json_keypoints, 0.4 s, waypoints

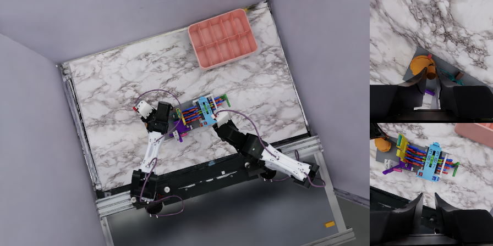R 231 -116 217, 59 25 -77, 38 -93 0, 30. L 364 168 71, 43 31 -85, 58 -82 0, 21. Camera 228 49 1462, 5 -1 -100, -29 -96 0
{"right": {"points": [159.9, -145.0, 309.2, 221.8, -92.5, 217.4, 240.6, -138.7, 217.2]}, "left": {"points": [312.2, 131.4, 172.4, 376.0, 151.5, 70.7, 352.4, 184.9, 70.8]}}

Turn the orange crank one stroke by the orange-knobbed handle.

{"right": {"points": [160.0, -145.0, 309.2, 221.9, -92.6, 217.4, 240.7, -138.9, 217.2]}, "left": {"points": [300.1, 124.7, 170.1, 359.6, 144.0, 66.1, 338.4, 174.7, 66.3]}}
